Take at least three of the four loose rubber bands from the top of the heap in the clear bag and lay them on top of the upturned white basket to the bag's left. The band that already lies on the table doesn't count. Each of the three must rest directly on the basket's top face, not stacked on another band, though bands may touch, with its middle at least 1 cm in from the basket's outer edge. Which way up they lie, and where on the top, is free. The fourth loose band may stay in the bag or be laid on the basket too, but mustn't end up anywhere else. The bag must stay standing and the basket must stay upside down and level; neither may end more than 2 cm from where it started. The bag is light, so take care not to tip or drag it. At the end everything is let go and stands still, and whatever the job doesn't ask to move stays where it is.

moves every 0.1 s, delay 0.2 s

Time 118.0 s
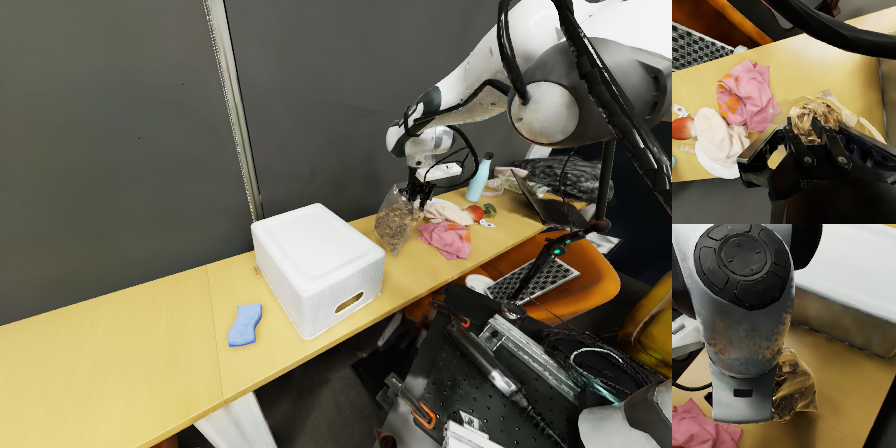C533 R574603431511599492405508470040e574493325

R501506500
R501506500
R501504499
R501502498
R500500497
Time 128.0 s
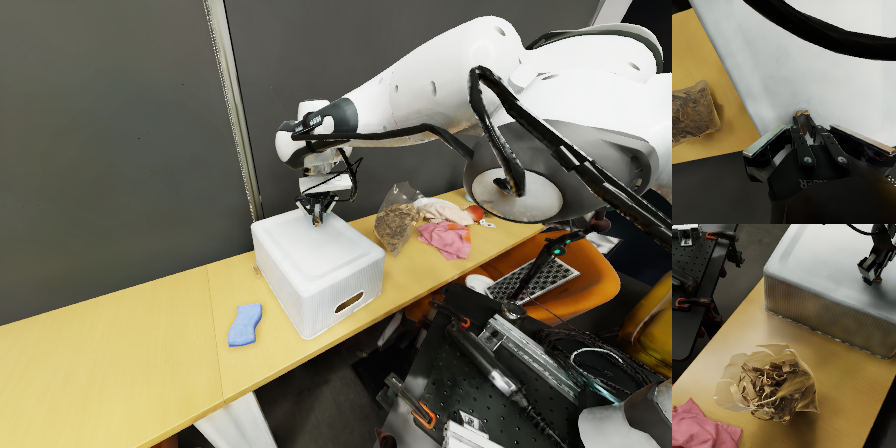C533 R485600408500600500404500471021e555508313

R500499499500499500516
R501499500500500499508
R503485500
R505470501
R513449502
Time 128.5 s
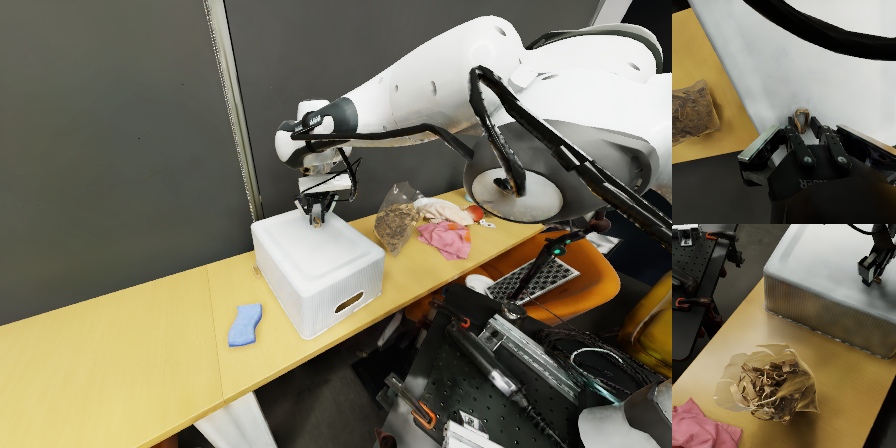C533 R485600408500600500404500471037e555508313

R523432502
R540427505498500497500
R554429506498499496500
R560448506497498496500
R562467505496499496500
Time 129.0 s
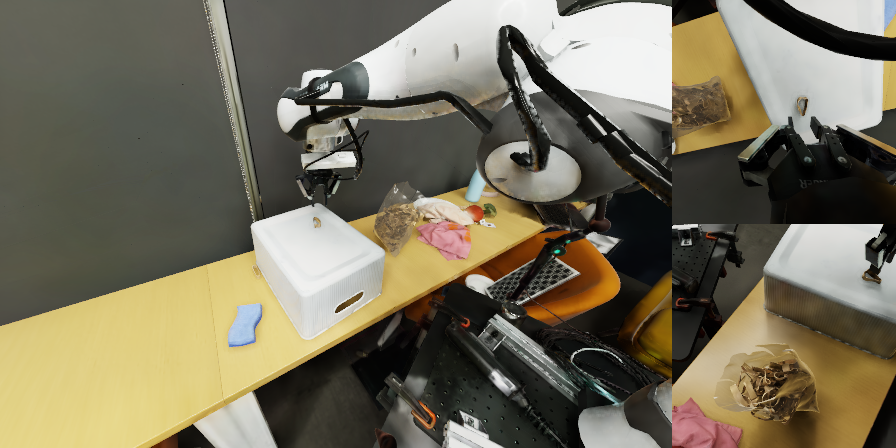C533 R488583412499600501404499472037e558502313

R561482503496499496500
R549492498497499496500
R548496497497498495500
R550498497497498495500
R555498500497498496500
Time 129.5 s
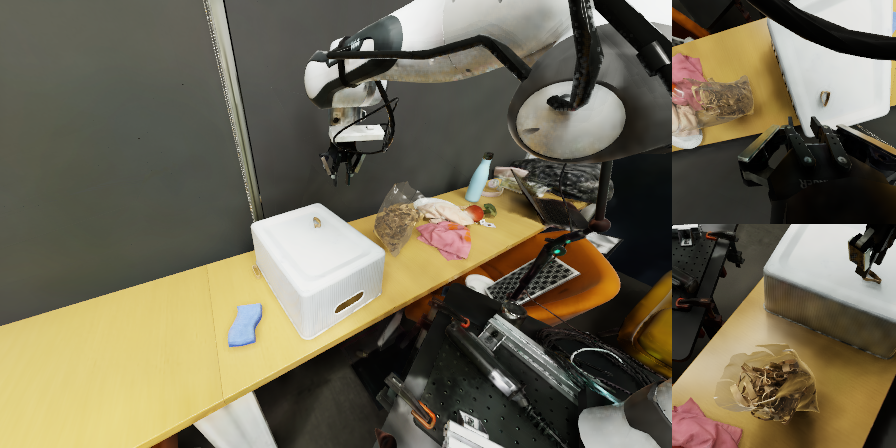C533 R506571418501600500404500471037e565493314

R548498499497499497500
R549497500497499497500
R550497501497499497500
R554497502497498496500
R546497499498498497500
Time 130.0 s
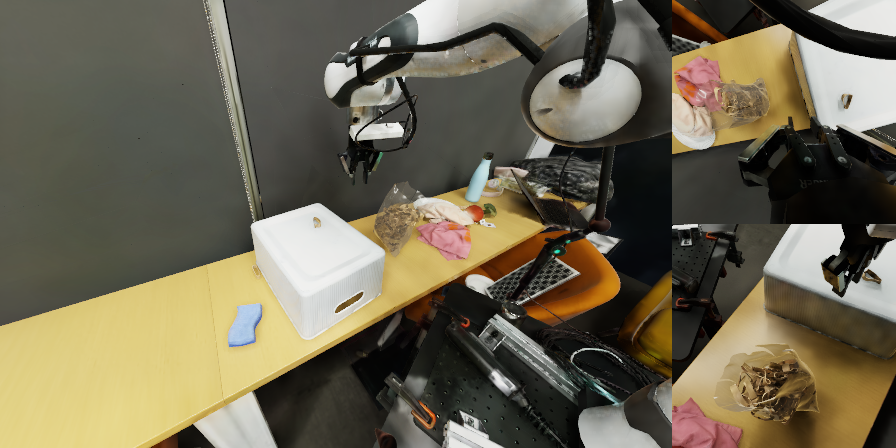C533 R520571422504600498404503471037e568490314

R548497499498498497500
R549497499498499497500
R553497501498499497500
R545498500498499498500
R546498501498498498500
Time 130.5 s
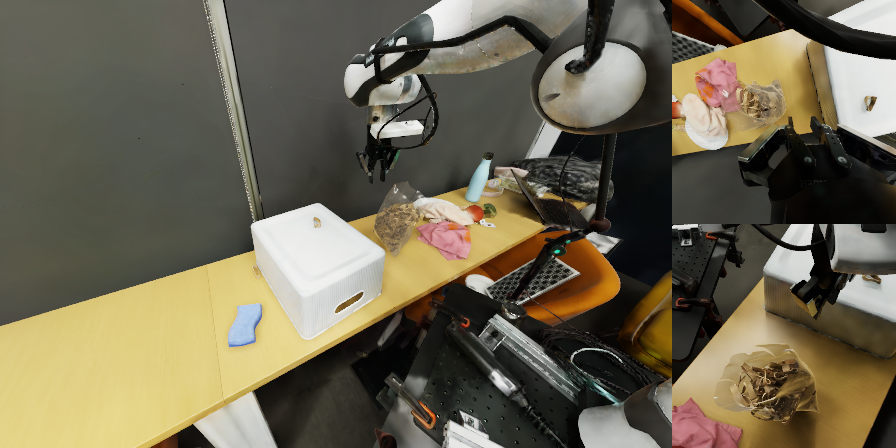C533 R535571426506600496405505470037e571488316

R548498501498498498500
R552498502498498497500
R544497500
R545501501
R546504501
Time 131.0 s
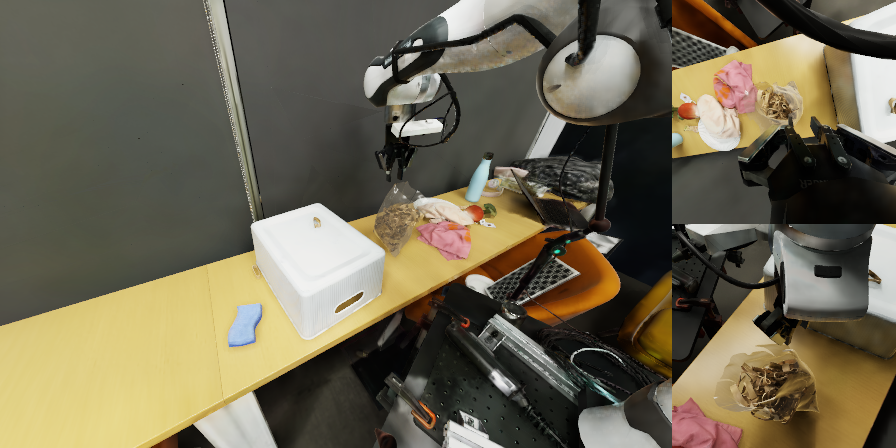C533 R550571430508600495405506470037e575487318

R550507502
R542506500
R534517497
R526528495
R521538494
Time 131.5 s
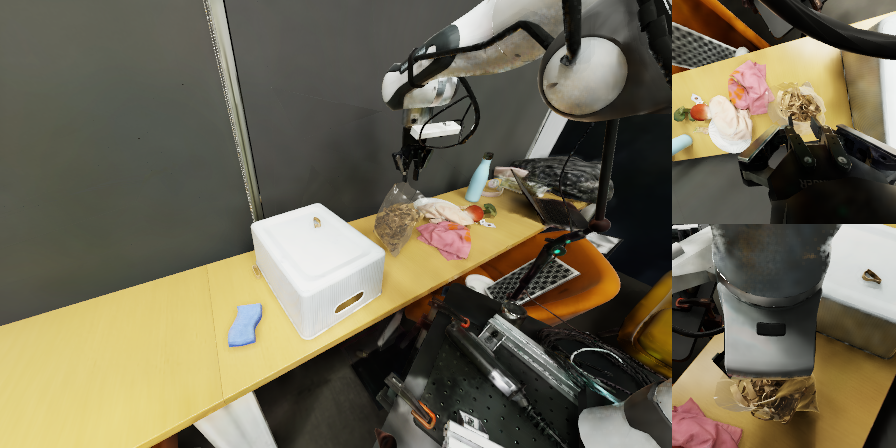C533 R565573434509599494405507470037e578486321

R514547493
R508551493
R503541494
R496537491
R491531490
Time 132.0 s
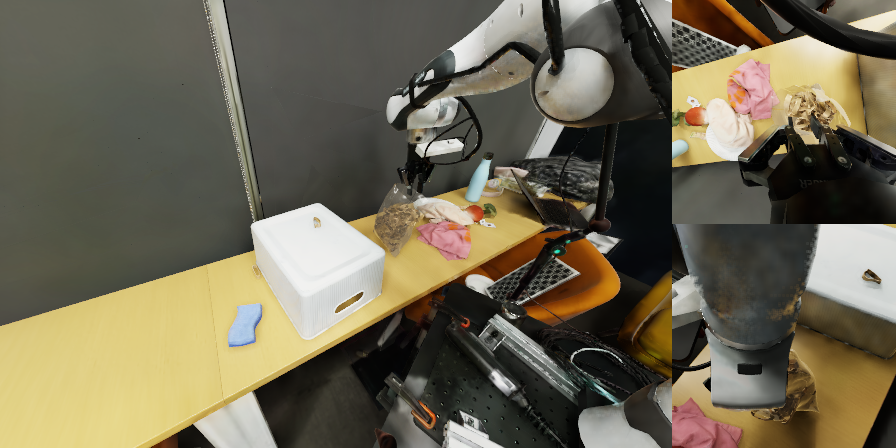C533 R570587434510599494405508469037e577488322

R491523490
R492521489
R493518489
R494517488
R495516489
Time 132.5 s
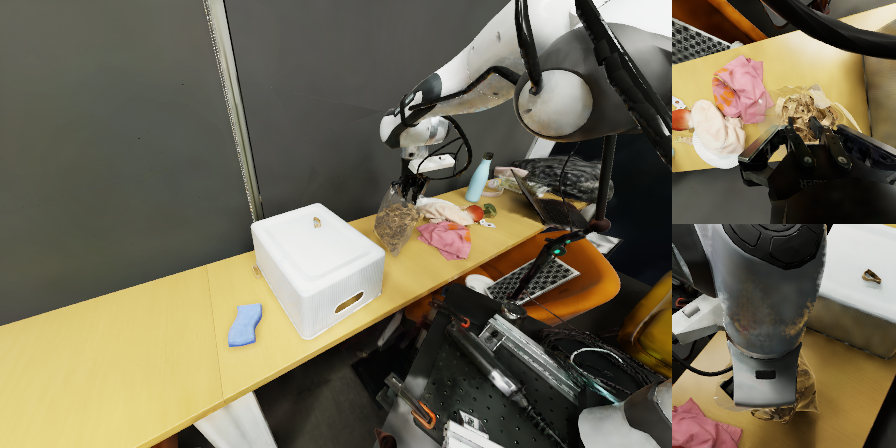C533 R567597432510599494406507468037e574492323

R497512490
R499511491
R501511492
R502512492
R503512493
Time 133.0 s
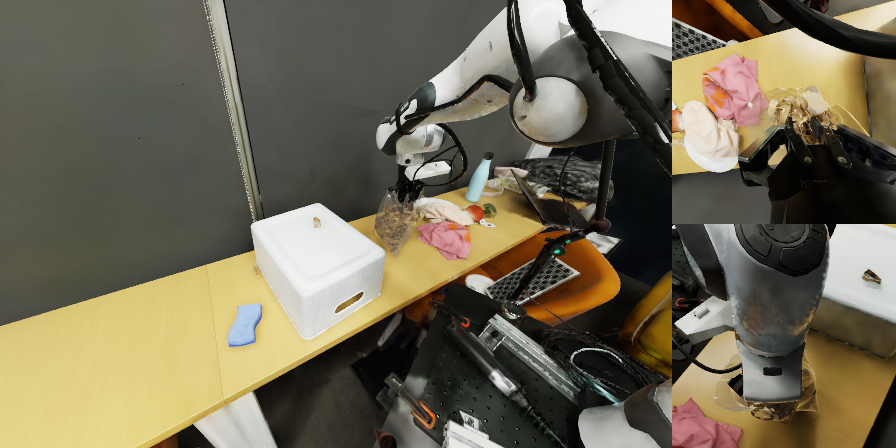C533 R564601431510599494406507467037e573493323

R503512493
R503510493
R503508493
R503506493
R503505493
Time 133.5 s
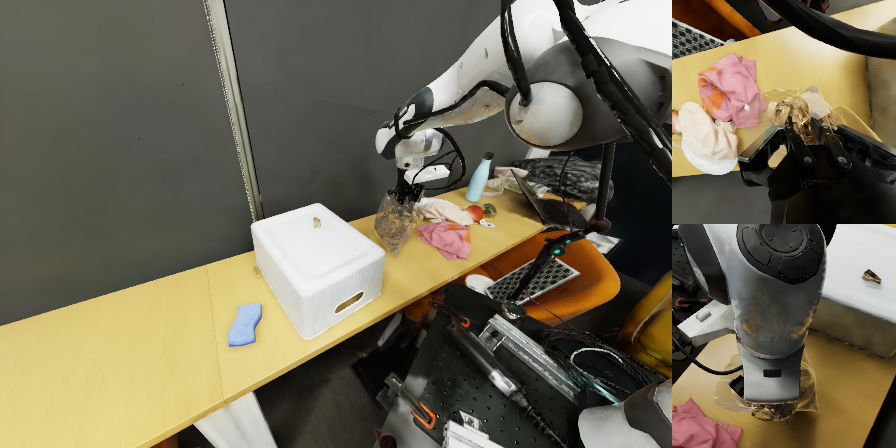C533 R564604431510599494406507468037e572494324

R503504494
R502503494
R501501495
R500499496
R500498497
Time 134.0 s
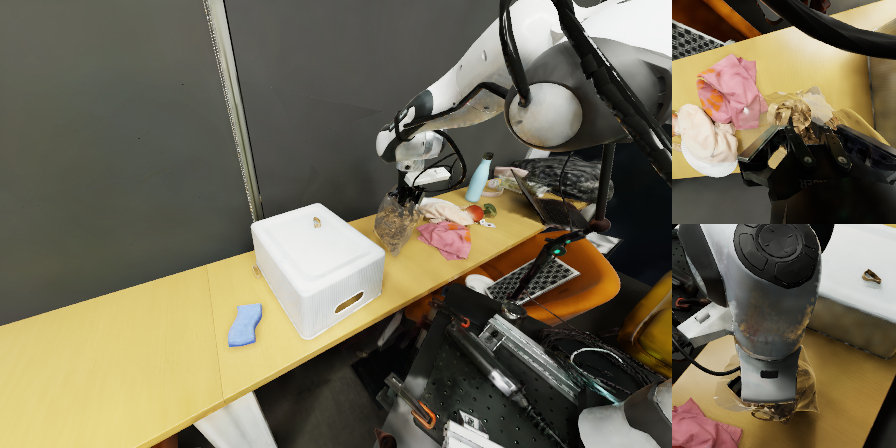C533 R565606430510599494405507468037e572494323

R500497498
R500497498
R500497498
R500497499
R500498499
hold
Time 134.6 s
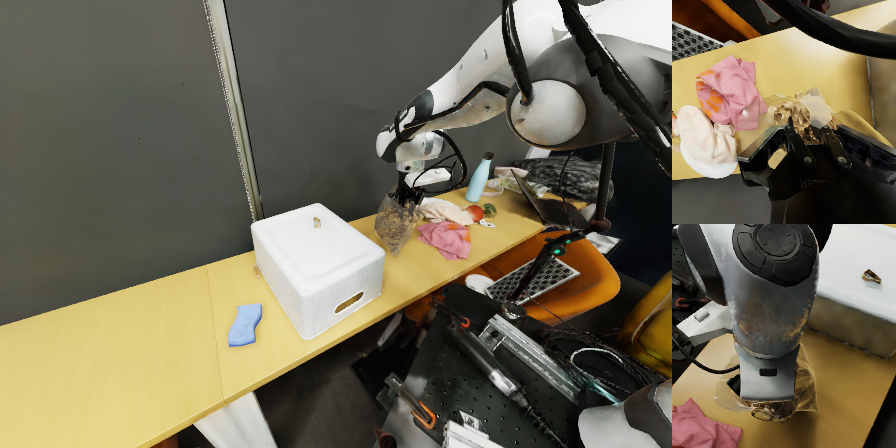C533 R565606429510599494405507468037e572494323

hold
hold
hold
R501500500500500500464
R501500500500500500464
R501500501500500500467
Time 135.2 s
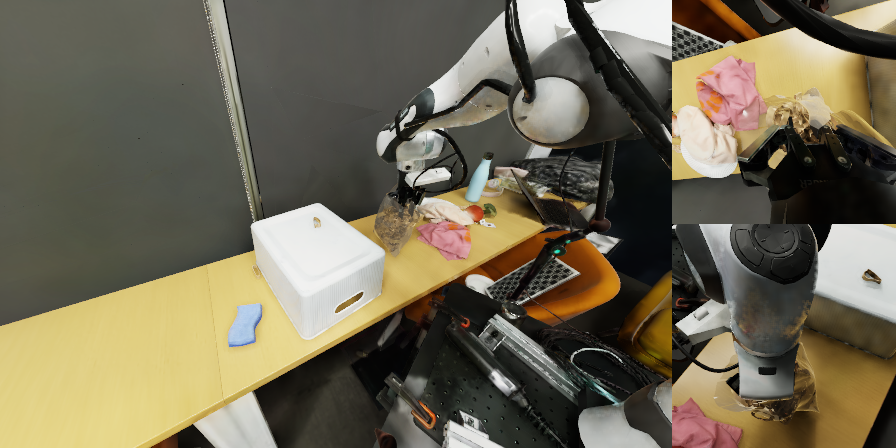C533 R565605429509599494405507469035e572493323

R500500501500500500478
R500500501500500500486
R500500501500500500486
R500490501500500500486
R500480501
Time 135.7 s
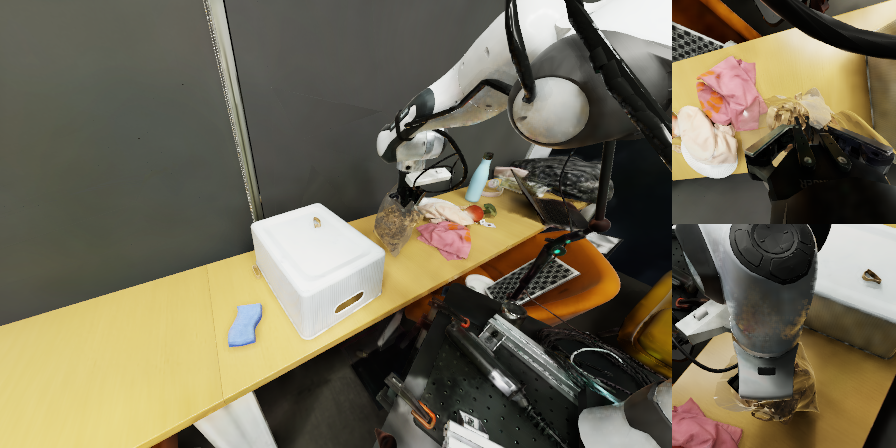C533 R565605429509599494405507469015e572493323

R500463500
R500449499
R500437498
R500431499
R501429499
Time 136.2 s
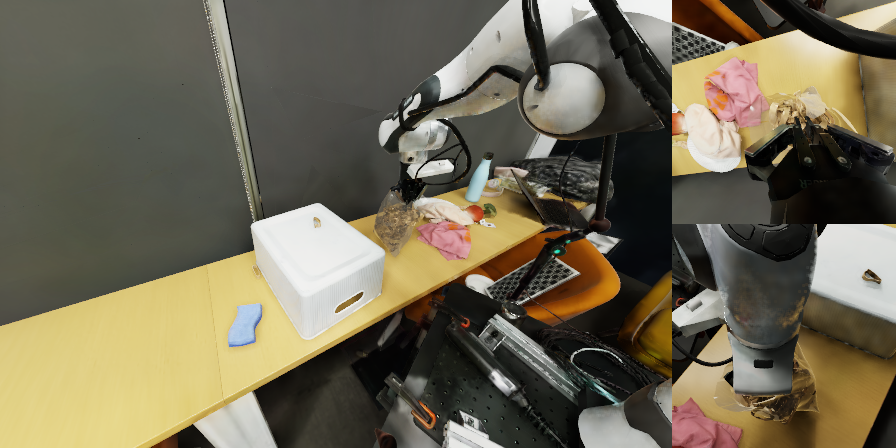C533 R565599429508600495405506469014e573491321

R501431500
R502451500499500497490
R502471501499501496490
R503488501499501496490
R504497502500501495490
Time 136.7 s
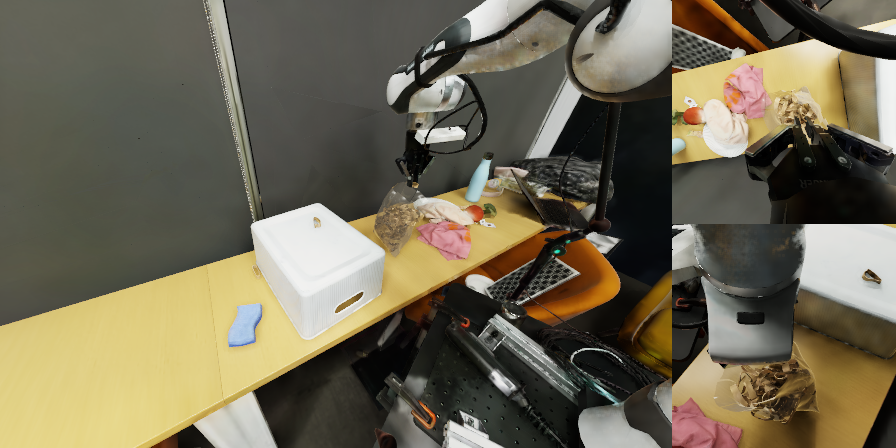C533 R564574429506600494405503468014e579482316

R504499503500500495490
R504499503500500495490
R502499503500500496490
R500499504
R499499504
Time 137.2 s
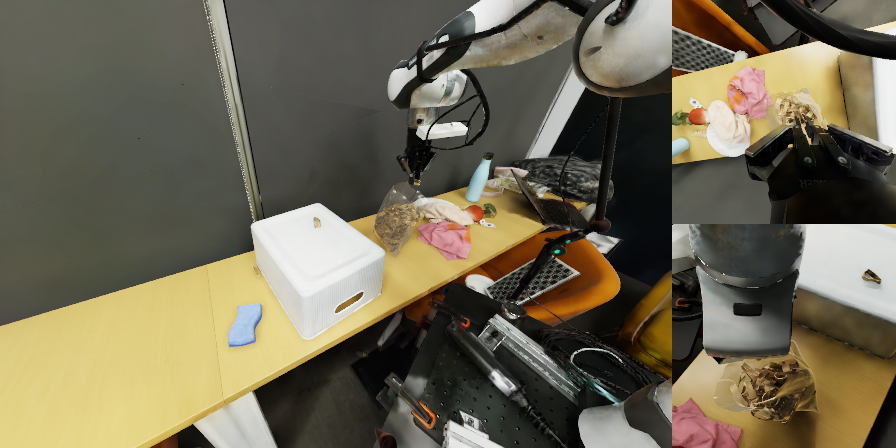C533 R565572428508600494405505469014e579481316

R499500503
R500501502
hold
hold
hold
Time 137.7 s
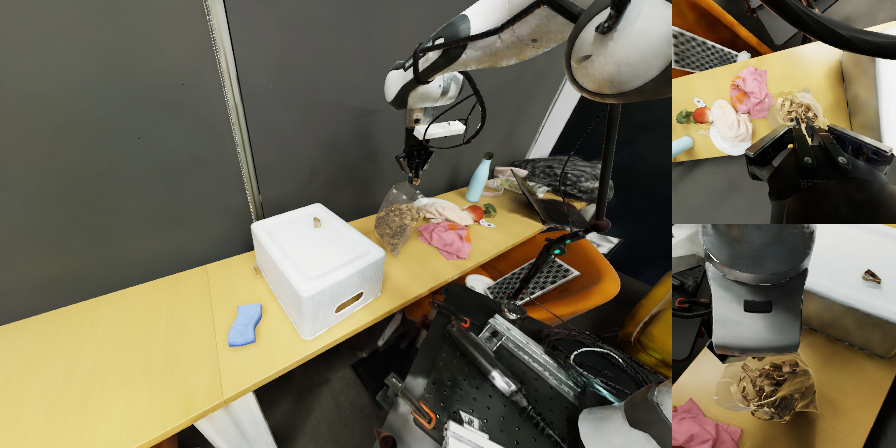C533 R565572429510599494405508468014e579482316

hold
hold
hold
hold
hold
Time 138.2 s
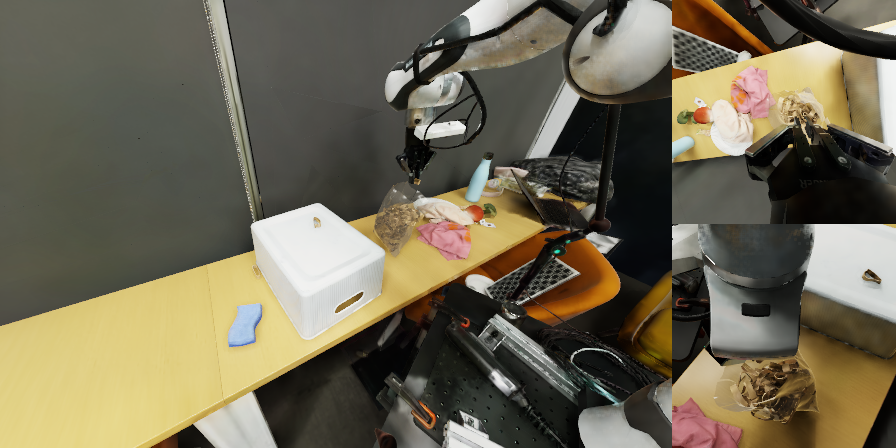C533 R565572429510599494405508469014e578482317

R487499493
R474499487
R462498481
R455497477
R453497474501501501490
R468496480
R470496480
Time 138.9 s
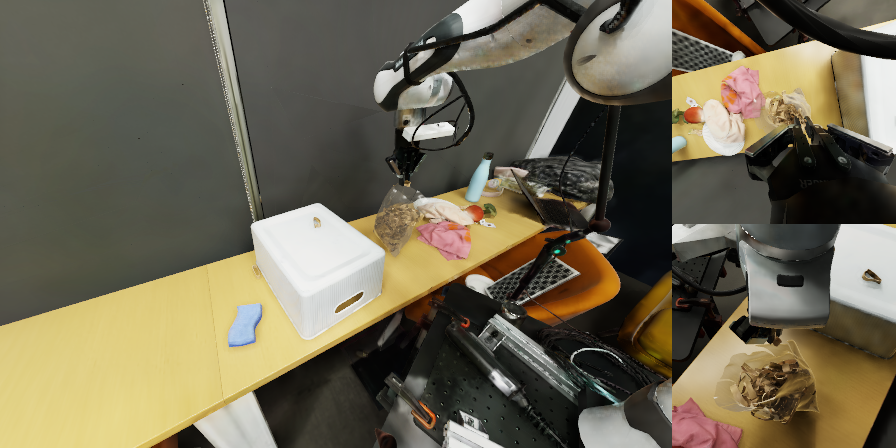C533 R554573425510599494406507468014e576483315

R470496480501501502490
R464497477501501503490
R471497480501501503490
R468497479502501503490
R466498478502501504490
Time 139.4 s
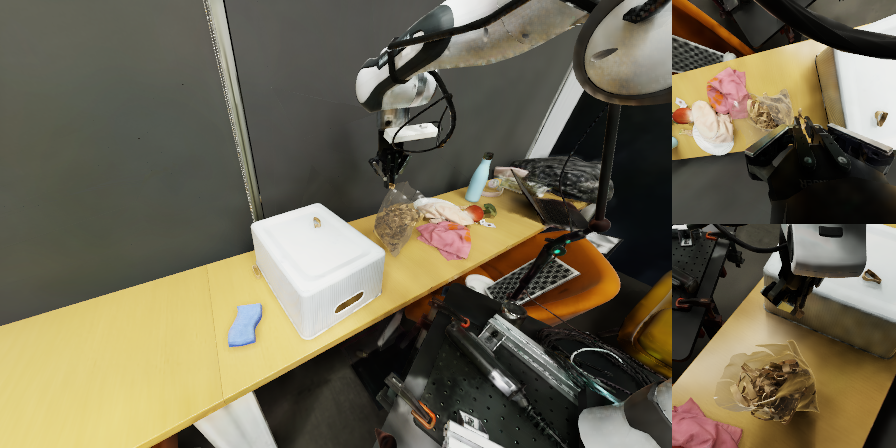C533 R541572419509599494406507468014e573482311

R461498476502501504490
R469499480502501504490
R467500480502501504490
R465501480503501505490
R460502478503501505490
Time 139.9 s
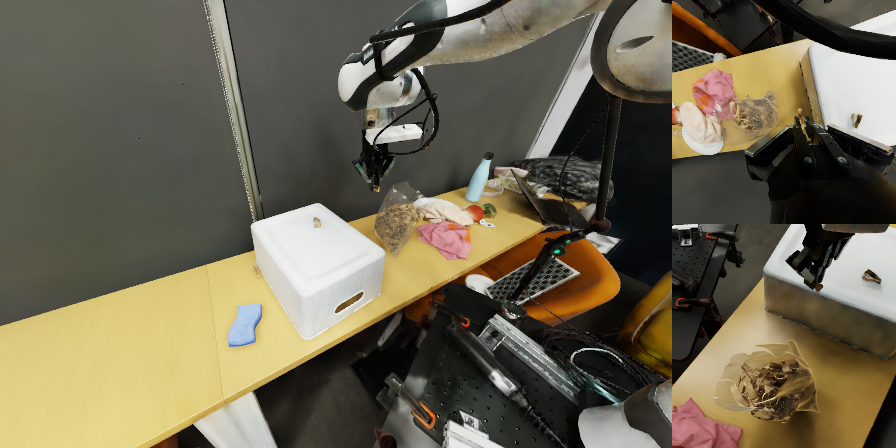C533 R528571412508600496406506468014e571482307

R468501481502502505490
R467506480502502505490
R465510480502502505490
R461514479502502506490
R469513482501502505490
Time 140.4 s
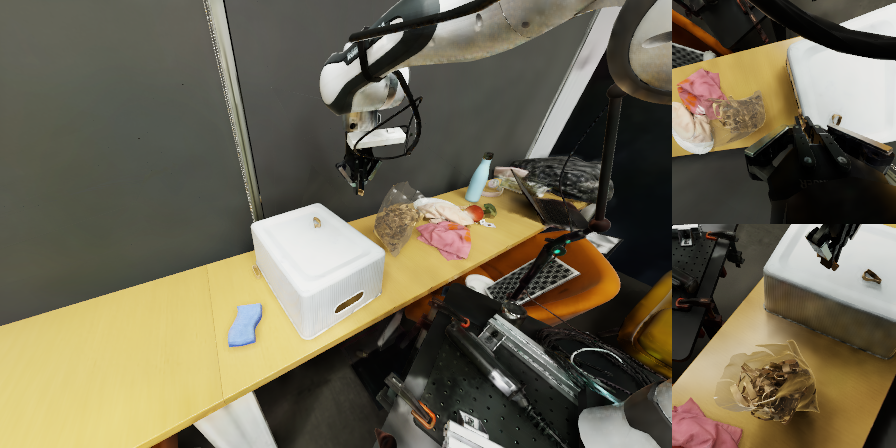C533 R516572406506600498405505468014e569482303

R471521484501502504490
R472529486501502504490
R470536486502502504490
R472543487502502503490
R477544489502502502490
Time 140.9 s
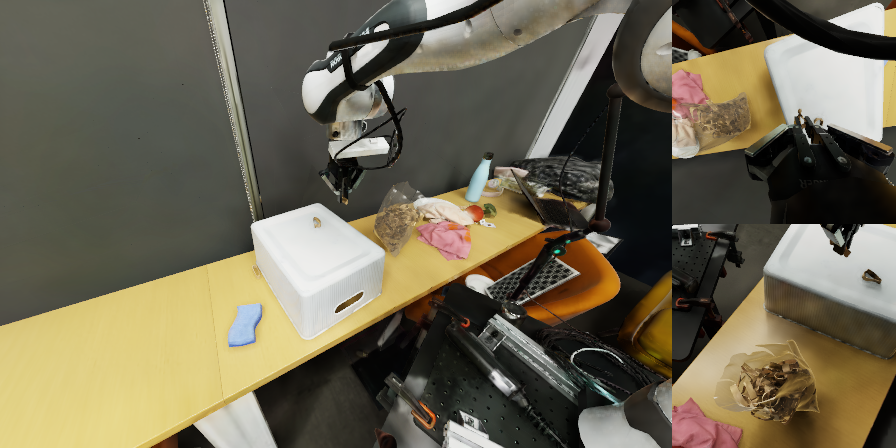C533 R504577399503600499405502468014e566483301

R482541492
R488536495501502502490
R492529498501502503490
R494524499501502503490
R495519500501501503490
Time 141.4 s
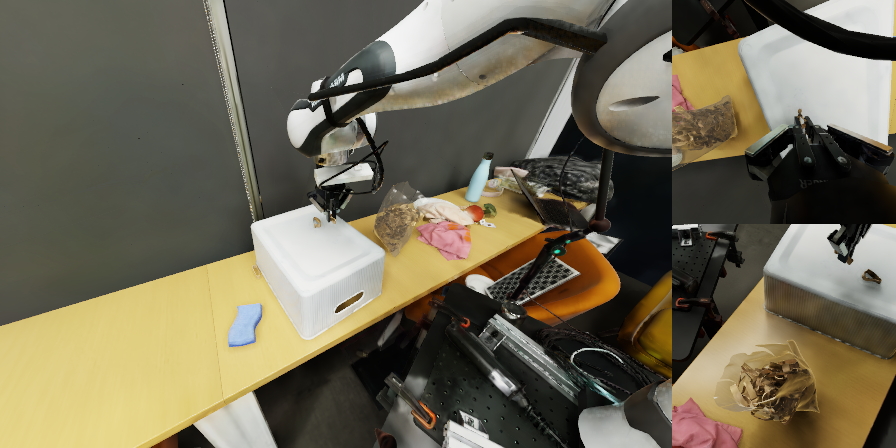C533 R497590395503600499405502468014e561489301

R496516500501501503490
R497514500501501503490
R498514500501501503490
R498514500501501503490
R498515500500501503490
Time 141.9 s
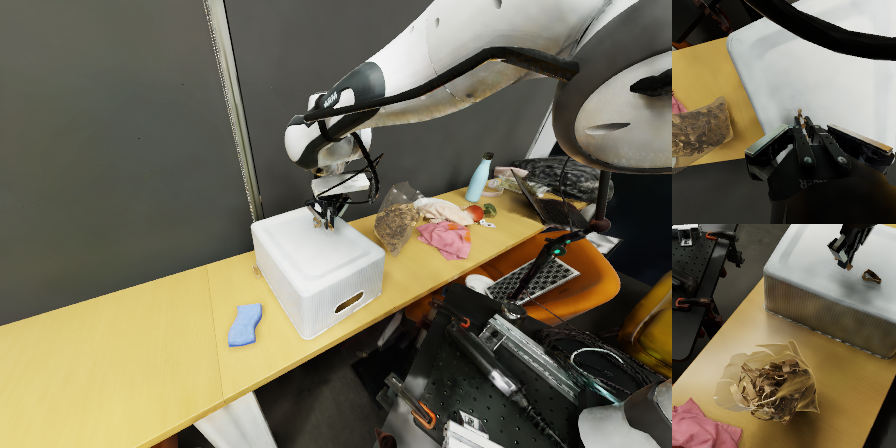C533 R495595395503600499405502468014e559491301

R499514500500501503490
R499511501501501503490
R499508501501501503490
R499505501501501503490
R499504500
